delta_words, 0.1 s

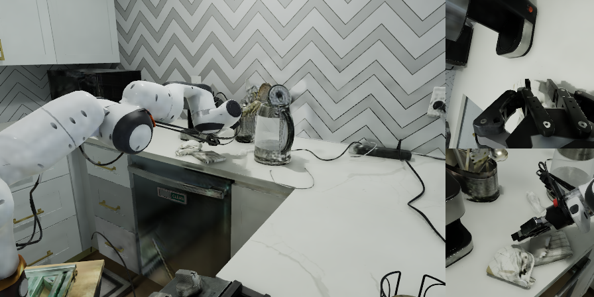R -92 368 1317, -38 53 76, 60 76 -23, 29. Camera 435, 0 30 95, 100 0 0

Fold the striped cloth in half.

R right 2 up 3 near 4 open 1
